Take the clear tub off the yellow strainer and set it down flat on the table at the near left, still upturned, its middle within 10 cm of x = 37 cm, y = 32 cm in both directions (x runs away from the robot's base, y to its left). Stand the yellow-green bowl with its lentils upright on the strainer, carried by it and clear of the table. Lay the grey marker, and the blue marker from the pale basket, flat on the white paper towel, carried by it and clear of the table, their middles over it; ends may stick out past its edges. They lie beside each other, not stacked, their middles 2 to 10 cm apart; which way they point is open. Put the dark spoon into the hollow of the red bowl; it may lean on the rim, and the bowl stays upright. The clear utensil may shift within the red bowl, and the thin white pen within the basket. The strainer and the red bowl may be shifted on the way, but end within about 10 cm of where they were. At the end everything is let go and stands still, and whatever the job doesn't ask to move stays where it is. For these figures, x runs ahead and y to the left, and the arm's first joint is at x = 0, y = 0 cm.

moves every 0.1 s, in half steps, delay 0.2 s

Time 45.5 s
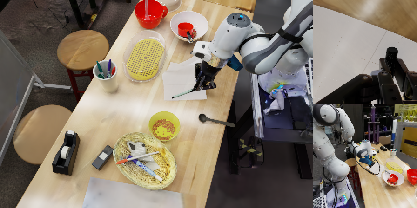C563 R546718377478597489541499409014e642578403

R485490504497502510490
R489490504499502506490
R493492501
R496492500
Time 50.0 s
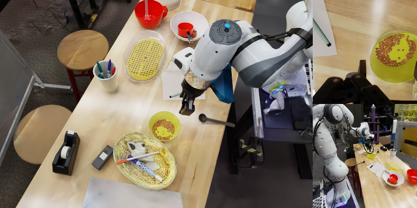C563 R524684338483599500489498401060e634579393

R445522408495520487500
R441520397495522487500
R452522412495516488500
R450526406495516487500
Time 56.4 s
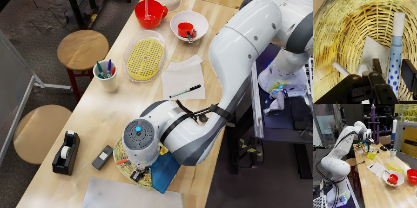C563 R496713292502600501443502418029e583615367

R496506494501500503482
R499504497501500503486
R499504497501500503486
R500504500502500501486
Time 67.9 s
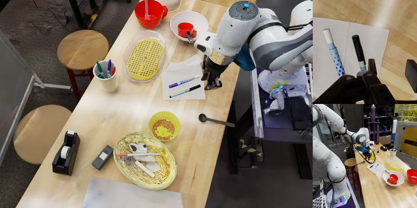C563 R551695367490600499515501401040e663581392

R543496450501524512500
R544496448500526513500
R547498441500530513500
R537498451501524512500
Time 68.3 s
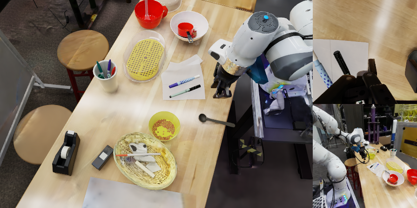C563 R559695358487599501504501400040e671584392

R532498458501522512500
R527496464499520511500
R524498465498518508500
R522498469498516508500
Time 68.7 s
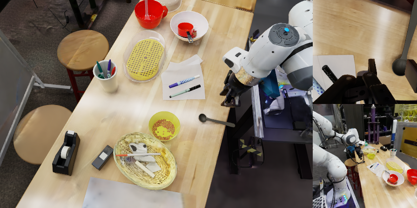C563 R565695350483598503493501400040e678587392

R518498473499514506500
R514498476499512506500
R512498479500510504500
R512498479500510504500
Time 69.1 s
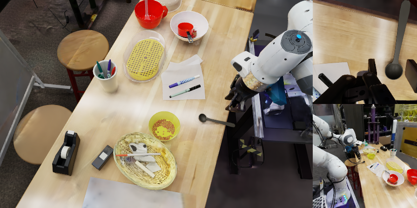C563 R569695346480598503487500401040e681588393

R512498479500510504500
R512498479500508504500
R511498483501506503500
R506498487e511508492
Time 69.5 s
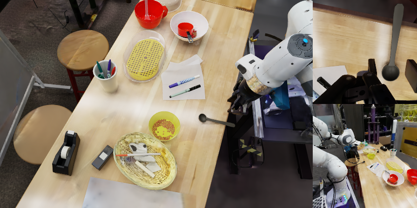C563 R570695344479598504483500401040e683589393

R504498493e509506491
R501498494
R496498498
R496498498
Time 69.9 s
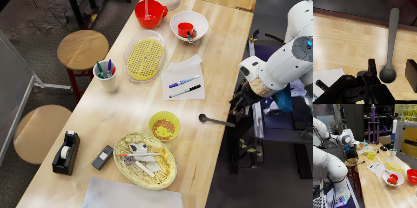C563 R572695342478598504482500402040e684590392

R496498498
R497498496
R497496496
R498496495
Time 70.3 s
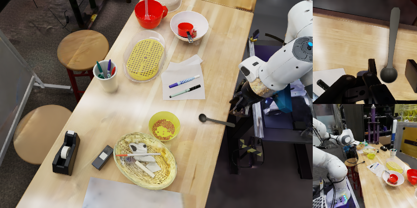C563 R572696343478597505481500402040e685591392

R498496495
R498496495
R500498496
hold
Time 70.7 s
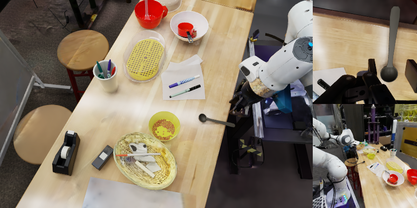C563 R571695342478597505481500402040e685591391

hold
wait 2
R489528490
R479556483
R477562480
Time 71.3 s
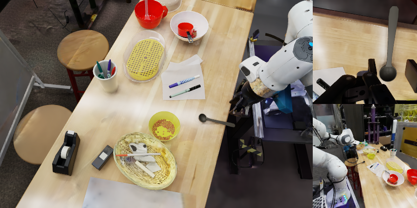C563 R571695342478597505481501402040e684590391

R470576479
R472578480
R471576481
R478558485
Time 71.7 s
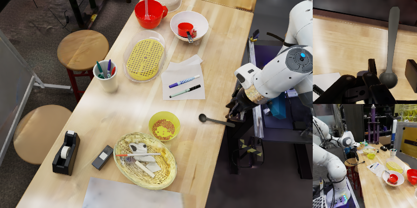C563 R569703341478597506480502402040e678588387

R481550488
R482542491
R484538492
R486534493
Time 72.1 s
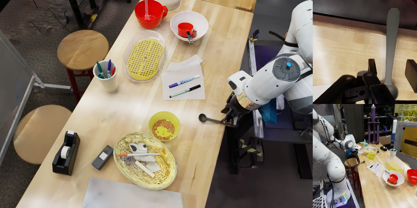C563 R567711340480598505479501402040e668584383

R486530493
R487526494
R487524494
R487524494
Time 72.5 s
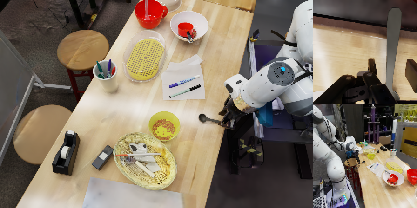C563 R566716340480598505479501402040e662583381

R487522494
R490516493
R492510494
R493506492
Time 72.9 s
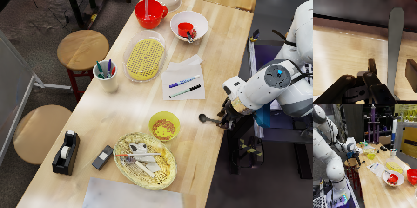C563 R565718340480598506479501402040e658582380

R492504494
R492502494497498505460
R492502494497498505460
R495504497498498504463
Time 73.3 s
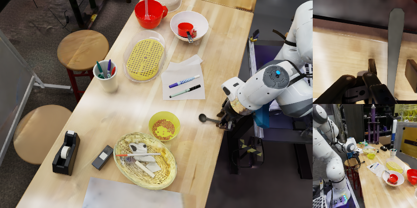C563 R565719339480598505479501402039e657582380

R498504499499498502473
R501504503500500500482
R502504505500500500488
R502504505500500500488
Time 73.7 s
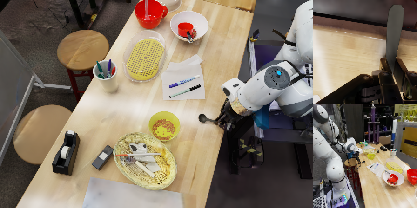C563 R564719338478597504480500402012e656582380

R502504505500500500488
R502504505
R502504505
R502504505
R504504506
R504504506
R504504506
R504504506
R504504506
R504504506
R504504506
R504504506
R504504506
R504504506
R504504506
R504504506
R504504506
R504504506
R497460519502500496490
R491416531501500494490
R478386558501498489490
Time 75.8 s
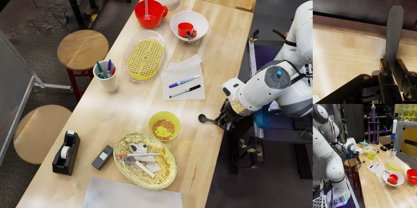C563 R564719338478597504480499402012e656582380

R466364573499494488490
R462360582496492485490
R462362586495492482490
R465368585495490479490
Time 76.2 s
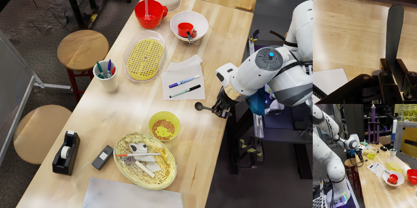C563 R559708349483598506479502402012e662582384

R463372589495490479490
R463390584496490480490
R464408578495490482490
R468424569495490482490
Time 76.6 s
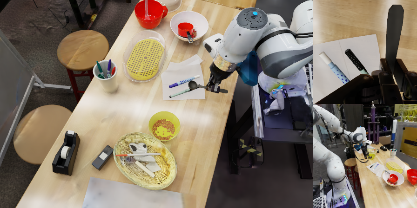C563 R552692364491600503480502402012e666583387

R479444543496490485490
R473456545496490485490
R470464552496490485490
R464466565495490482490
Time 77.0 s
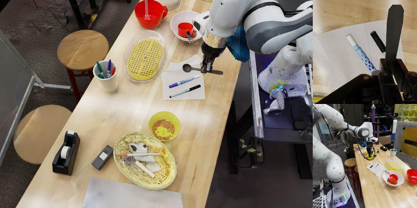C563 R547683377496600503482502402012e662582388

R471470550495492484490
R467474553495492484490
R465476557495492484490
R461476566495490484490
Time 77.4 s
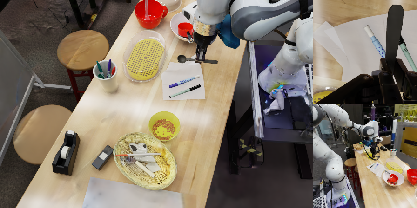C563 R542682387502600502483502401012e655580390

R468476551495492487490
R465476554494492486490
R463476557495492484490
R460474567495490484490
